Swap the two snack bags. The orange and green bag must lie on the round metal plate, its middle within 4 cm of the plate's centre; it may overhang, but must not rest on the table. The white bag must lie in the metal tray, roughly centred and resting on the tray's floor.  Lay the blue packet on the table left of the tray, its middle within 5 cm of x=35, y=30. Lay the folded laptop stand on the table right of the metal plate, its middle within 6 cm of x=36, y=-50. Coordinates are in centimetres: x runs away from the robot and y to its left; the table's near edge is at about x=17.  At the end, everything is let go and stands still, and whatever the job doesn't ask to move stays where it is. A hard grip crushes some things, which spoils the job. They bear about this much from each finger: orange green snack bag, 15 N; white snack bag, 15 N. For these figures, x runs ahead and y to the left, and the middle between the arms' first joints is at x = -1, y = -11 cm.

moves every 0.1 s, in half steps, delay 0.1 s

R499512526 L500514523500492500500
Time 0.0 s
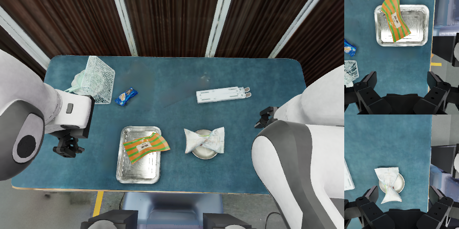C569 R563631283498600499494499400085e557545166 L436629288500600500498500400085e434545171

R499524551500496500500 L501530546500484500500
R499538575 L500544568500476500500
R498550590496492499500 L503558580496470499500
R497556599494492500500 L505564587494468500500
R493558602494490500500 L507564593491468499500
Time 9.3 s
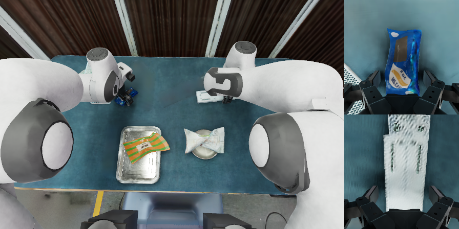C569 R561706361500600500514500401085e560571268 L439705354500600500579499439073e434565268

R500494494 L499492496
R500494494 L500492494
R500494494 L500492494
R500494494 L500492494
R500494494 L500492494
R500494494 L500494494
R500494494 L500496494
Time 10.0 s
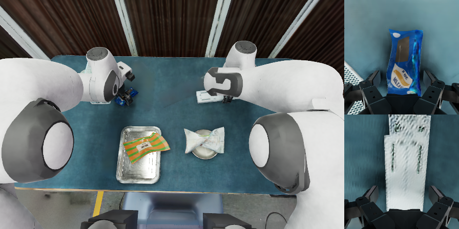C569 R561705361500600500514500401085e560571268 L439705354500600500579500439073e434565267

R500494494 L499498492
R501496491 L500500489
R501498491 L500500489
R500500494 L501500491
R501500496 L501498496
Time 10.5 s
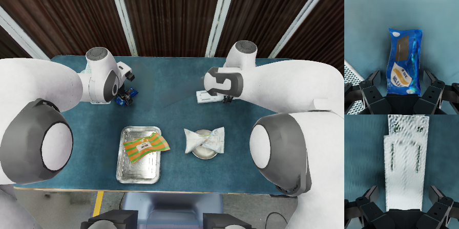C569 R561705360500600500514500401085e560570268 L439704354500600500579500439073e434564267

hold
hold
hold
hold
hold
R501500502500502500460 L500502500500500500474
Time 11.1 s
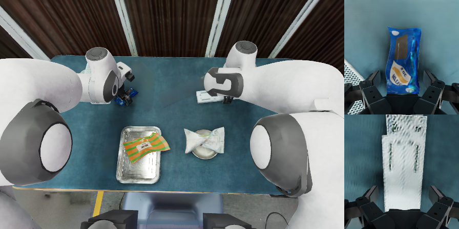C569 R561705360500600500514500401085e560570267 L439704353500600500579500439073e434564267

R501500502500502500460 L500502500500500500474
R501500502500502500460 L500502500500500500476
R501500502500502500460 L500502500500500500490
R501502502500502500460 L502504499
R501502502500500500460 L502504499
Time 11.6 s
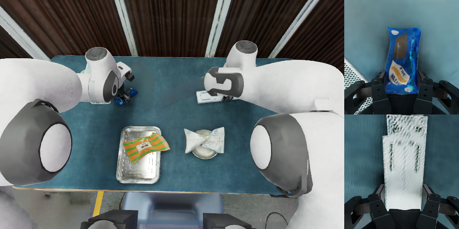C569 R561704360500600500513500401059e560570267 L439704353500600500579500439048e434564267

R499502503500500500460
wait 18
R499472503 L501472502
R500444500 L501444502
R501416496500498500490 L501414502
R502394489501496502490 L501386502
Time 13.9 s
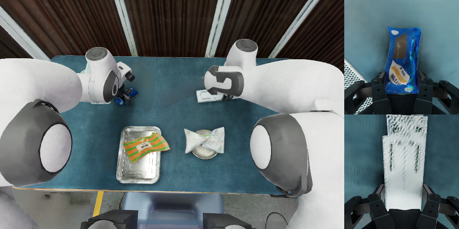C569 R561704361500600500513499401059e560570267 L439704353500600500579500438048e435564267

R505382477501490502490 L500368500
R508378470501484502490 L499362498
R509410465501484502490 L501396496
R508444463501488502490 L501430491
R506474464501490502490 L502464489
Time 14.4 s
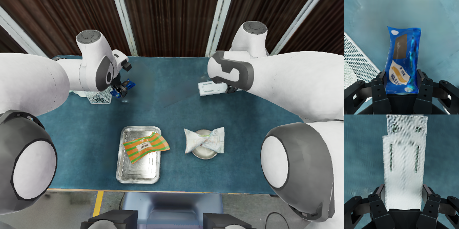C569 R561685362501600500517500401059e560562261 L439686355499600500579501438048e435556259

R505492466498492501490 L502482489
R505496471499492503490 L502488489
R505492477501494502490 L501484491
R504488482 L502482493
R504486486 L501482496
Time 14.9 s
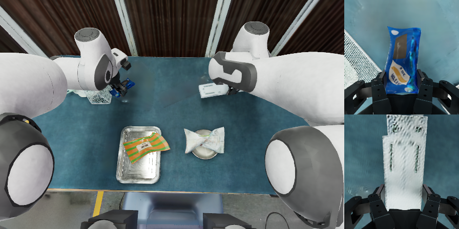C569 R562685359501600499519499402059e560560259 L439684354499600500579500439048e435555257

R502488493 L500484494
R499494496 L501490496
L499496496
R497506503
R498506505 L500504500
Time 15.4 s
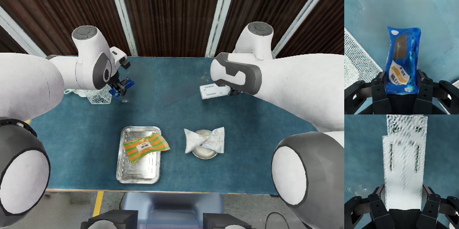C569 R562683357500600500520500402059e561557256 L439682353500600500579500439048e435553255

R500506506 L499504503
R500504506 L499504503
R500504506 L499504504
R500504506 L499504504
R500504506 L499504504
R500504506 L499504504
R500504506 L499504504
R500504506 L499504504
R500504506 L499504504
R500504506 L499504504
R500504506 L499502504
R499502504 L499502504
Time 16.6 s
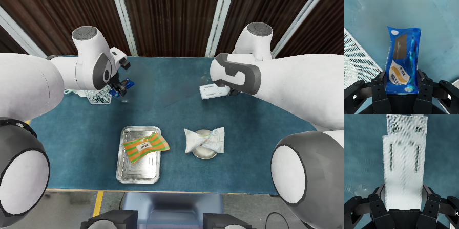C569 R562683357500600500521500402059e561558257 L439682353500600500579500439048e435553255

L499502504
L499502504
L500500506
R506476481498494501490 L498470505
R515454463498490501490 L495442504
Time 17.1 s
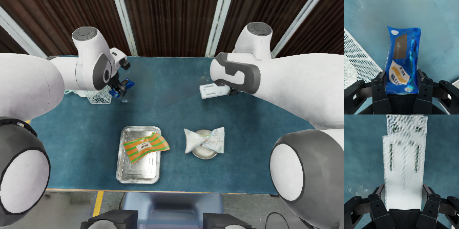C569 R562684358500600500521500402059e561558257 L439682353500600500579500439048e435553255

R525450438498484501490 L483428483
R535450412498480501490 L470420456
R541460388498478501490 L456434429
R541470375498478501490 L445454405
R540478372500478500490 L442474389
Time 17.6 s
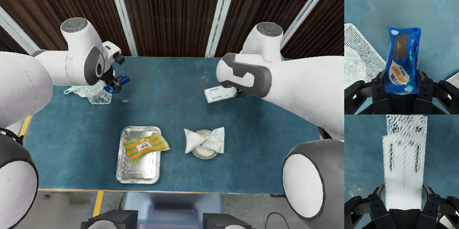C569 R568679351500600500529500404059e562554251 L435674352500600501579501438048e433550250

R537482375501478502490 L442486383
R535484375503476501490 L443488386
R533484378503476501490 L446488390
R534482380503478501490 L448486393
R534482380503478501490 L448486393
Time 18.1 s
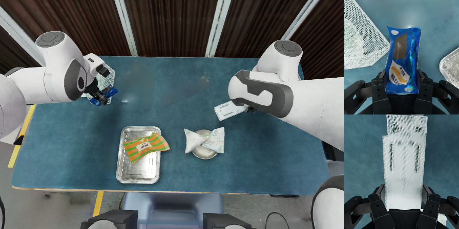C569 R576679334500600499541499409059e564547241 L423673337500600499579499438048e431544240

R535482382503478501490 L448486395
R535482382502478499490 L448486395
R535482382502478499490 L450486395
R533484382502478499490 L450488395
R533484382504476501490 L453494396
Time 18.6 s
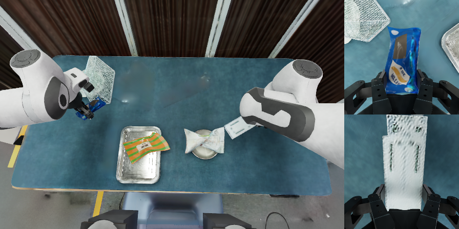C569 R584679318500600498551499414059e565542230 L412673322500600499579499439048e430540230

R534484384504476501490 L453502398
R534492384504476501490 L457518403
R532500387504478501490 L459530406
R522526405504478499490 L463542411
R511550424502478499490 L464550415
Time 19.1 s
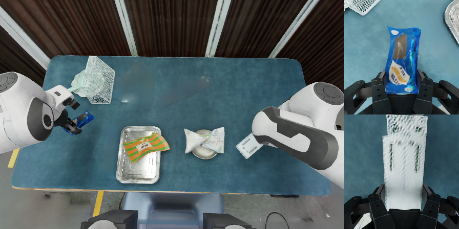C569 R592679301500600499562499421059e565539221 L401676307501600499579499439048e428539223

R500572447502476499490 L465554419
R496588465500476500490 L465558423
R496598478500478500490 L467566429
R497598484498482501490 L469572437
R496578489498488501490 L482558453
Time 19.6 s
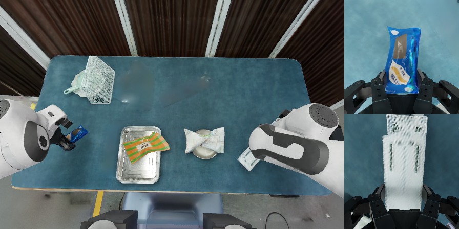C569 R593691295500600501571500429059e567541225 L393686295500600501579500439048e426539224

R495558491498492501490 L491558467
R495540498498494501490 L499554479
R494528500 L501552485
R494520500 L504544486
R493518498 L507540489
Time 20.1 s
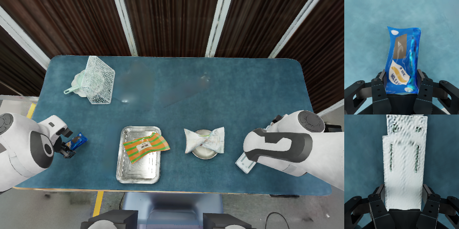C569 R593701294500600500572499431059e570545235 L390695290500600500579500439048e423542231

R492518496 L508532493
R494518496 L509528497
R494518496 L508526497
R494516496 L508520499
R494512496 L506520500
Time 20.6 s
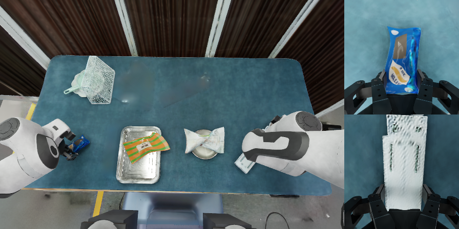C569 R593703294501600500572499431059e570546237 L390701289500600500579500439048e421544237

R494508496 L506520500
R494506496 L505518502
R494506496 L505514502
R494506496 L505510502
R494506496 L506508504
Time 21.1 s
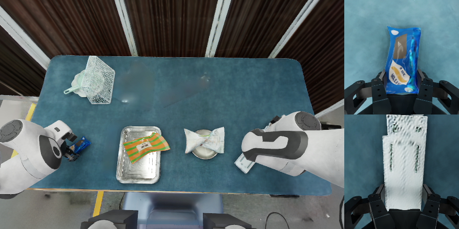C569 R593703294500600500573499432059e570546238 L390703288500600500579500439048e421545239

R496504495 L506506504
R498502494 L506504504
R501500496 L503504503
L503504501
hold
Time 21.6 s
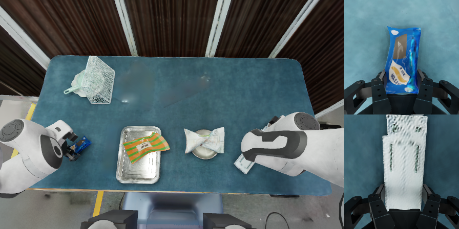C569 R593704294500600499574500433059e571547239 L391703289500600500579500439048e420545240

hold
R497498497
R497498497
hold
hold
